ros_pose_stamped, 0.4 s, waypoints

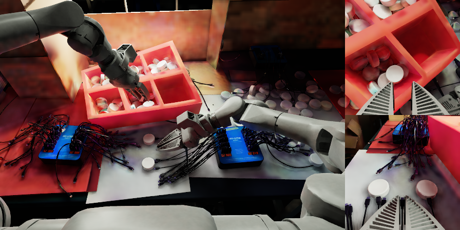R 457 21 31, -4 81 -59, 100 5 0, 8. L 602 82 171, 20 -34 -92, -44 -87 22, 34. Camera -34 -32 801, 65 0 -76, -2 -100 -2
right_pose: {position: {x: 0.4568, y: 0.0205, z: 0.0308}, orientation: {x: -0.615, y: -0.645, z: -0.311, w: 0.329}}
right_gripper: {position: 0.0080}
left_pose: {position: {x: 0.6024, y: 0.0820, z: 0.1714}, orientation: {x: 0.957, y: -0.209, z: 0.139, w: 0.146}}
left_gripper: {position: 0.0340}

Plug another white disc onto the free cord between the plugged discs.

right_pose: {position: {x: 0.4566, y: 0.0206, z: 0.0305}, orientation: {x: -0.616, y: -0.645, z: -0.312, w: 0.329}}
right_gripper: {position: 0.0000}
left_pose: {position: {x: 0.6281, y: 0.0795, z: 0.1500}, orientation: {x: 0.968, y: -0.187, z: 0.125, w: 0.116}}
left_gripper: {position: 0.0579}
